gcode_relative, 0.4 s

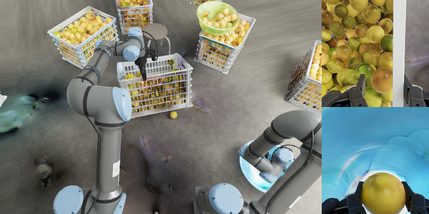R 252 -769 97, 15 -27 -95, -88 -48 -1, 55. L 735 43 394, -14 -11 -98, -97 -20 16, 52. Camera -92 -36 1331, 54 -2 -84, -2 -100 1

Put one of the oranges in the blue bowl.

T1 G91 G1 X-0.2 Y-0.4 Z-21.3 A0.0 B0.0 C0.0 S14.8
T2 G91 G1 X0.0 Y0.0 Z0.0 A0.0 B0.0 C0.0 S50.2
